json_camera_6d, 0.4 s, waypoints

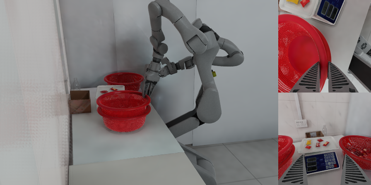R 53 -114 2196, -92 32 22, 11 -33 94, 119. L 46 24 1953, -27 94 21, 85 13 51, 25. Camera 868, 0 -94 -34
{"right": {"position": [0.053, -0.114, 2.196], "rotation": [-0.375, -0.889, -0.263, 0.115, -0.327, 0.938], "gripper": 0.119}, "left": {"position": [0.046, 0.024, 1.953], "rotation": [-0.453, -0.321, 0.832, 0.849, 0.127, 0.512], "gripper": 0.025}}

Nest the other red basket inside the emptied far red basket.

{"right": {"position": [0.053, -0.114, 2.196], "rotation": [-0.375, -0.889, -0.263, 0.115, -0.327, 0.938], "gripper": 0.119}, "left": {"position": [0.048, 0.043, 1.959], "rotation": [-0.454, -0.317, 0.833, 0.850, 0.126, 0.511], "gripper": 0.000}}
